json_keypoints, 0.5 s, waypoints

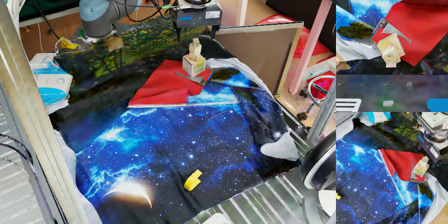R 375 215 168, 0 -1 -100, -38 -92 1, 107. Camera 1196 -382 930, -57 34 -75, 51 86 0
{"arm": {"points": [374.9, 215.9, 287.9, 398.9, 273.8, 167.5, 350.2, 156.6, 168.3]}}

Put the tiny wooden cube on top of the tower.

{"arm": {"points": [375.2, 216.3, 356.9, 399.2, 274.8, 236.7, 350.4, 156.9, 237.2]}}
